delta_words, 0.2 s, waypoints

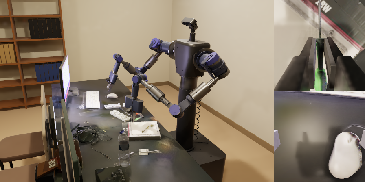R -271 779 2194, -36 93 -9, -27 0 96, 90. L -32 809 1591, -8 99 -6, -69 -1 72, 9. Camera 890, 0 34 94, 100 0 0

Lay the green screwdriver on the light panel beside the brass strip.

R left 2 away 2 tipaway 0 L right 36 down 26 near 14 cw 3 close 9
